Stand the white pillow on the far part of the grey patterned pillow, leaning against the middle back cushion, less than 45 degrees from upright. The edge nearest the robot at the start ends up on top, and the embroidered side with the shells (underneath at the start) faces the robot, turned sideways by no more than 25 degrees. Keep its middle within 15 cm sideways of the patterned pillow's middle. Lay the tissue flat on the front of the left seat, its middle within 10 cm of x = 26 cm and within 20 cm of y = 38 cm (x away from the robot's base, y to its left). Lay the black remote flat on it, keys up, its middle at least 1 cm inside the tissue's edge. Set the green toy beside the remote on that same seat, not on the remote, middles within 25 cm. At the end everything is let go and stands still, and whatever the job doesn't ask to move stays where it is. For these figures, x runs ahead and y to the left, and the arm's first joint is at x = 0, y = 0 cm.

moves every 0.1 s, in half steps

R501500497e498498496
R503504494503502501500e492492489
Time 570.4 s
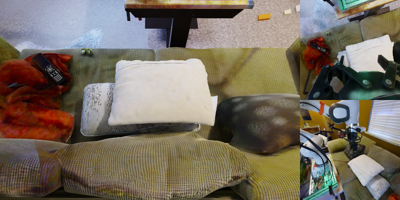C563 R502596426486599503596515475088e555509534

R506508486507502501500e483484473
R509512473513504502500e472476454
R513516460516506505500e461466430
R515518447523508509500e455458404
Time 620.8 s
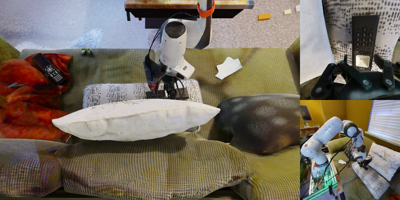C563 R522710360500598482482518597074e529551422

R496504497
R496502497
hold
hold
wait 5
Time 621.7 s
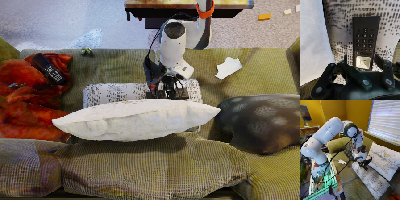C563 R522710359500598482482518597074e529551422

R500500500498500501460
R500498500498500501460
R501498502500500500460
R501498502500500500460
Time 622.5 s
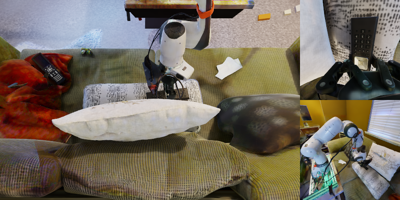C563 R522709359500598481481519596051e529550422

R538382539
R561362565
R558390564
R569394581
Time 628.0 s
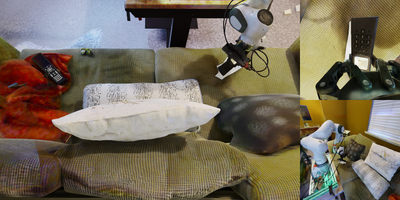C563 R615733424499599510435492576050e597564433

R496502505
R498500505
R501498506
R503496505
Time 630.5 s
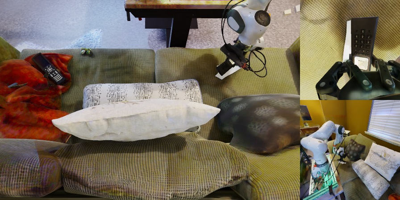C563 R614736426499599511435491576050e596566432

R505544493
R505542493
R505544493
R503544494
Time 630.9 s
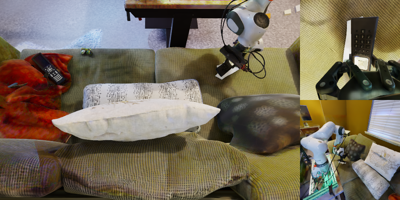C563 R614738426499599511436491576050e597569432

R503542494
R503544494
R503544494
R503542492
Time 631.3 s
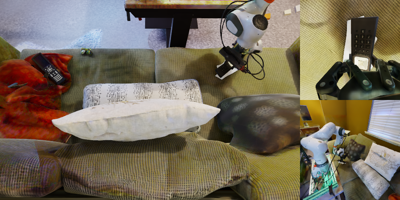C563 R614740426500599511436491576050e597571432

R503544492
R503544492
R503544492
R503548494
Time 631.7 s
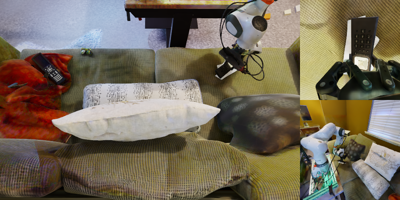C563 R614742426500599511436491576050e597572432

R500500500500500500490
hold
hold
hold
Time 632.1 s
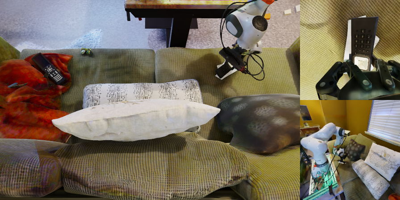C563 R614742426500599511436492576050e597572432

R498504501
R498504501
R498504501
R498504501500500500519
R498502501500500500519
R498502501500500500519
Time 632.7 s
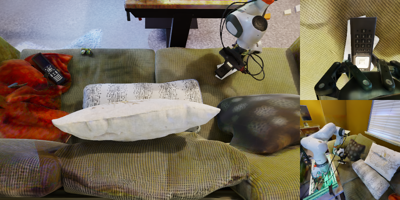C563 R614742426500599511436492576061e597572432

R498502501500500500513
R498456496
R496412493
R468382490503504501500
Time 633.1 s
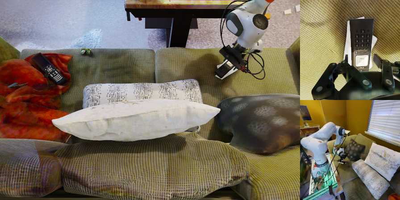C563 R614738425500599510436492577070e596568431

R436364490504510503500
R412380496506512503500
R401402504509512504500
R401420509511510503500
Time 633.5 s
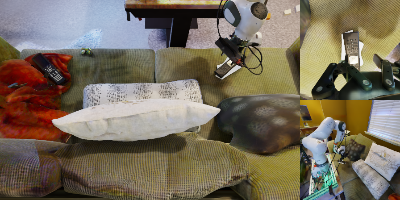C563 R603723423500599511442491581070e587553430

R431446511510506502500
R435454509507506501500
R433456506507506501500
R423452504508506503500
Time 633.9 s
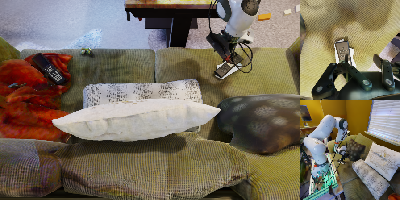C563 R593718423500599514447488584070e579547428

R442460501505502502500
R436460499505504502500
R428462499505506502500
R414462500505508502500
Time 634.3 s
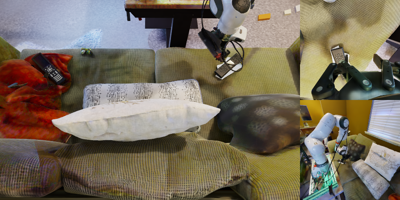C563 R582713424500599515452487587070e571543427

R431470498504504503500
R424472497504504503500
R421476496504506503500
R410476497504508503500
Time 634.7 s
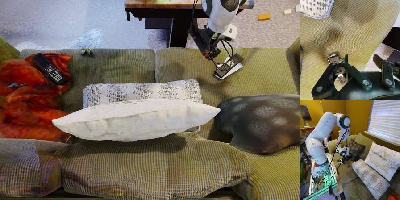C563 R571710424500599517458485589070e563540427

R430480496504506503500
R425484494502506504500
R420486494502506504500
R410488495502508504500
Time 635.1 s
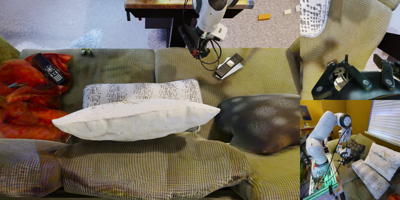C563 R559709424500598517464484592070e556538426

R429490494
R425490494501506502500
R420490494500508500500
R409490493499508503500
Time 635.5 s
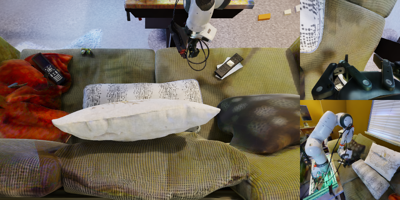C563 R548709425500598518470483594070e548538426

R427490493
R423490491499506503500
R420490490498508501500
R409490491499508503500
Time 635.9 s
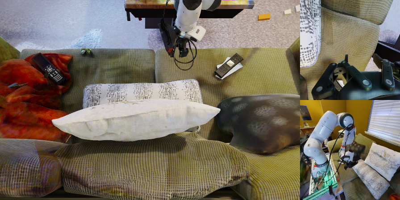C563 R537709425500598518476482595070e541538426

R426492489
R419492488498506501500
R417494487499508503500
R404494485499510503500
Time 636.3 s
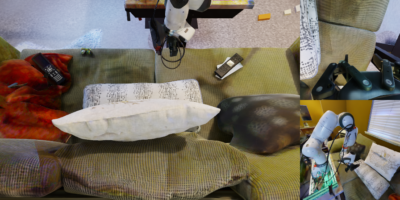C563 R527708426500598518481483597070e534538427

R424496483
R420496485501506502500
R415496488503506501500
R403496487503508501500
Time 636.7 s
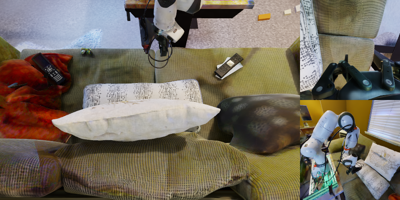C563 R515708426500599517489483598070e526538429

R421496487
R417496487503506501500
R411498490501508502500
R402498490501510502500
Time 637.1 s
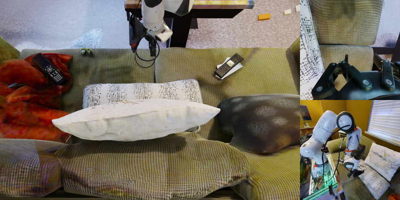C563 R503708426500599517496483599070e519538432

R421500491
R418502493503506501500
R412506496503506501500
R402508497504508503500
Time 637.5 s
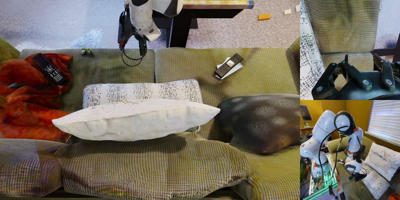C563 R492708427500599516502484599070e513538435

R421510496503506501500
R416514499503506501500
R412520501503508501500
R402522502504510503500
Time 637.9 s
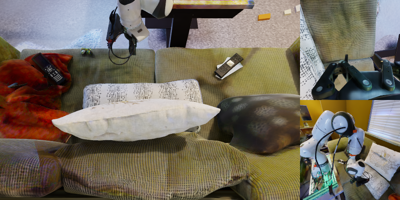C563 R482708427500599516508484598070e508538437

R420522501503506501500
R418524502503506501500
R414526504503508501500
R403528505501510502500
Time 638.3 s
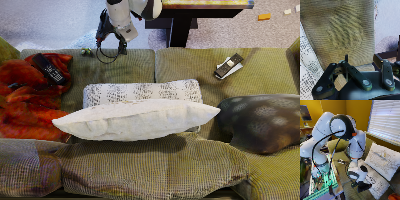C563 R470709430500599516516484597070e502541440

R420524503503508501500
R418526507503508501500
R414528509503510501500
R404532510501512502500
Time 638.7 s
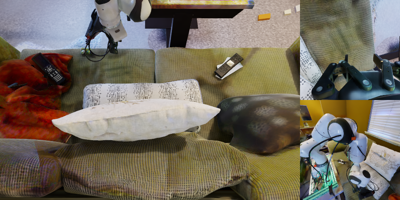C563 R460711432500599516522484596070e497544442

R423528504501508502500
R421532508501510502500
R417534509503512501500
R407536512503514501500
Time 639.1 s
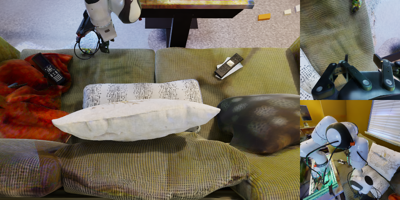C563 R448714435499599516530485594070e492548445

R425532507502510499500
R421534509500510500500
R420538510500512500500
R409540511500514500500
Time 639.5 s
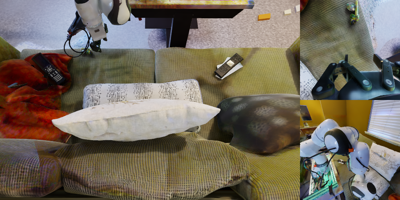C563 R437716439499599517537485592070e487553448

R428536504500510500500
R424536506500510500500
R421538508500512500500
R414540509500514500500
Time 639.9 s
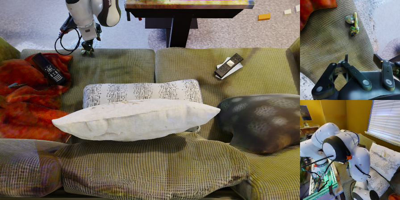C563 R427719442499599516544486589070e483558451

R426536505500510500500
R432534504500510500500
R442532501500508500500
R449530497500506500500
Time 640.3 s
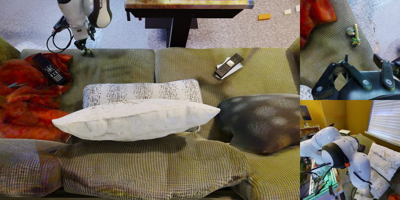C563 R418722445499599516549486586070e479563454

R454528494499506498500
R461526493
R466522491499504498500
R470520491
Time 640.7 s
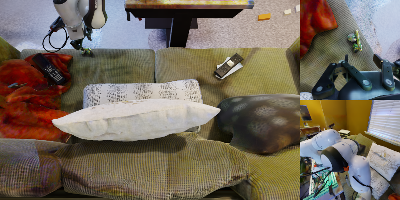C563 R413724447499599516552486584070e478567455

R472520490499504498500
R474520489
R475520491
R478518489
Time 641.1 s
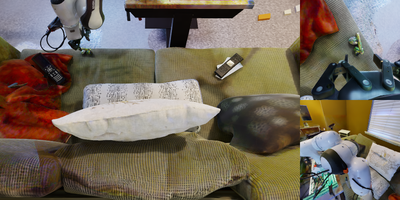C563 R410725448499599516554487583070e477568456

R485516488
R491514487
R494512485
R494512485
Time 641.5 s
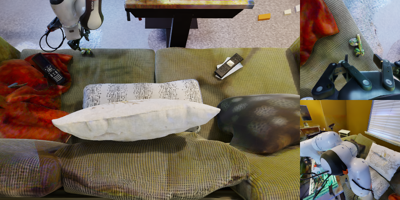C563 R409725448499599516554487583070e477569456

R494512485
R495510487
R498508488
R500506491
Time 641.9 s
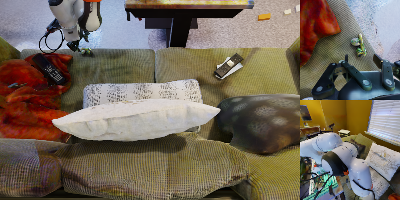C563 R408726446500599516554486583070e477571456

R500502496
hold
R498496505
R499496507
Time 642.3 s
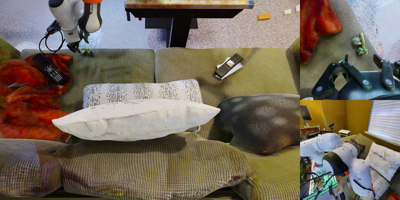C563 R408727446500599516553486584070e477572455

R500496504
R502496504
R503498501
R503498501
R503498501
R503498501
R503498501
R503498501
R503498501
R503498501
R503498501
R503498501
R503498501
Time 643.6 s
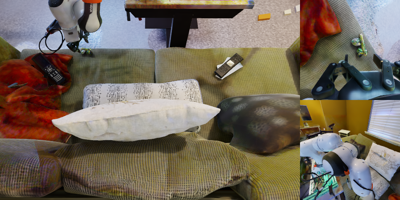C563 R408727446500599516553486584070e477572455

R505502502500496500490
R509504504500492500490
R509506504500490500492
R509508504500486500500
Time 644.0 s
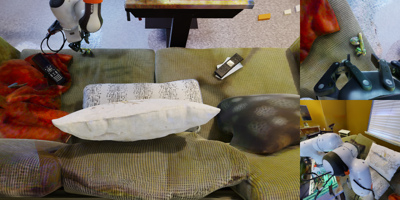C563 R410728447501599517551485585059e477572455

R507510505498484501500
R505510504498486501500
R504514503498486501500
R501518502496488502500
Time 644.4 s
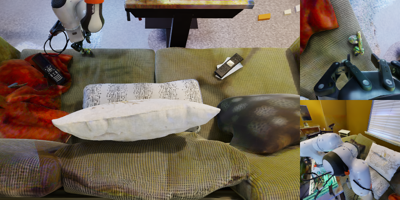C563 R412729448502598517545484588059e477572455

R498518501497490504500
R497522499497490504500
R496526500497492504500
R495528498497492504500
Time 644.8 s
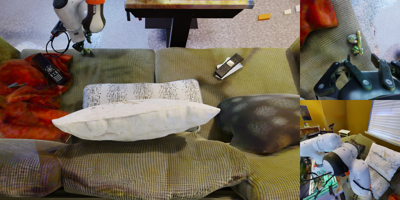C563 R413730449502598517543483589059e477573455

R493530499497494504500
R490532498496494505500
R487530498496494505500
R485532497496494505500
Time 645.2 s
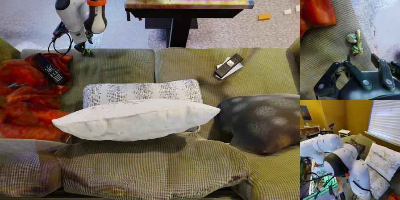C563 R414732450502598518541483589059e477574455

R485534497496496505500
R482532496496496505500
R481534494496496505500
R479534495496496505500
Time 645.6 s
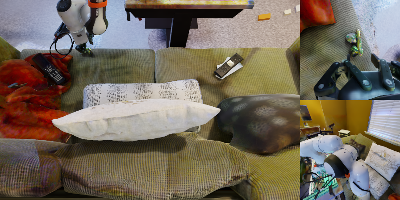C563 R414734450502598518541483590059e477576455

R479534495496496505500
R479536495496498505500
R479536495496498505500
R479534495496498505500
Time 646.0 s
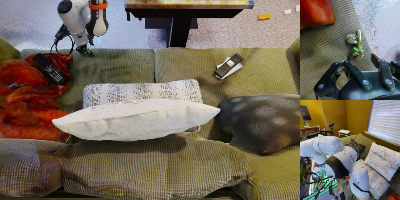C563 R414737450502598518541483590059e476578455

R481536494496498505500
R481536494496498505500
R481534494496498505500
R481536494496498505500
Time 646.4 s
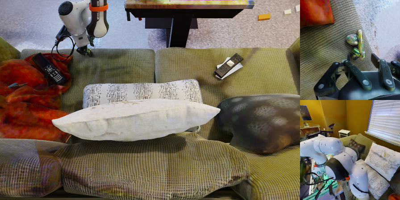C563 R414739451502598518540483590059e476581455

R481536494496498505500
R481534494496498505500
R482536496496498505500
R482536496496498505500
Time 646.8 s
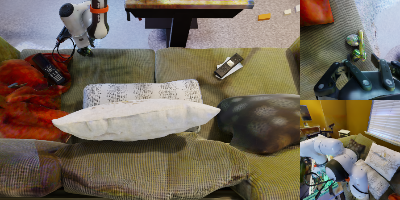C563 R414742451502598518540482590059e476583456

R482536496494498505500
R481530494494498505500
R481524494494498505500
R480520492495498503500
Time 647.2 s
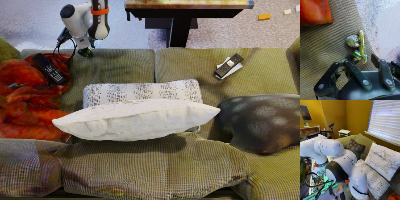C563 R414744451501598518540483590059e476585456

R482518491495498503500
R484518490495498503500
R487516496
R490512498
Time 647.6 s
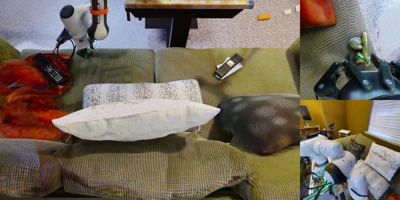C563 R412745451501599516540485591059e475586458

R495508498
R499504498
R501500497
R503498496
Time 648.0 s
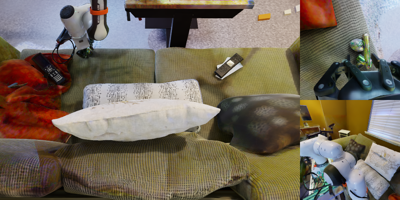C563 R411746450500599515540486591059e475588459

R504498498
hold
R503498501
R501498502
R502498504
R502498504
R502498504
R502498504
R502498504
